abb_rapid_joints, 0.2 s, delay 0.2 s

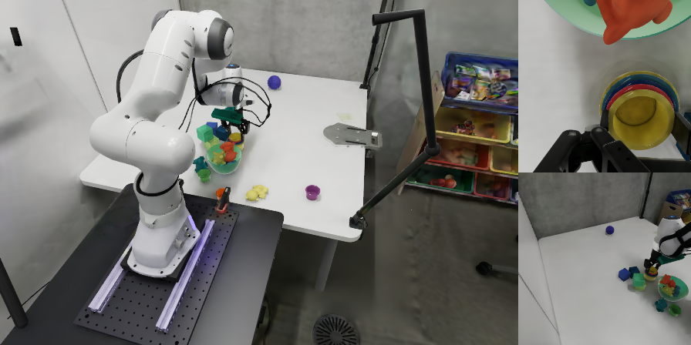R joints -6 49 5 -104 -9 153 16, 625 -1 67, 0 1 -100, 18 98 1, 65. Camera -481 -406 940, 70 19 -69, 25 -97 -1
MoveAbsJ [-6.1,49.4,5.4,-104.3,-9.1,153.1,16.3], vmax, fine, tool0;
g_MoveTo 64.7;

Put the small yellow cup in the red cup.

MoveAbsJ [-5.7,49.5,5.2,-104.0,-9.1,152.9,16.3], vmax, fine, tool0;
g_MoveTo 50.1;
